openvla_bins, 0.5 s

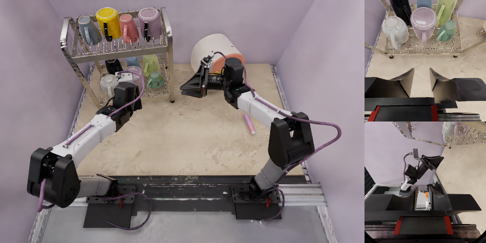R 7 -128 725, -98 -9 16, 12 33 94, 33. L -230 -93 843, -15 -46 87, 99 -14 10, 44. Camera 858, 1 -49 -87

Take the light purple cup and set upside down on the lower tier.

done
